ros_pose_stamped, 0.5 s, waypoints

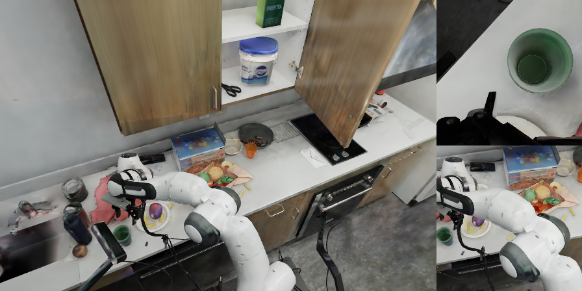R 540 425 134, -30 29 -91, 71 70 -1, 88. Camera -202 247 1251, 66 -26 -70, -36 -93 0
pose: {position: {x: 0.5395, y: 0.4253, z: 0.1345}, orientation: {x: -0.377, y: -0.901, z: -0.079, w: 0.197}}
gripper: {position: 0.0881}

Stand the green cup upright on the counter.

pose: {position: {x: 0.5221, y: 0.4493, z: 0.0940}, orientation: {x: -0.377, y: -0.902, z: -0.079, w: 0.195}}
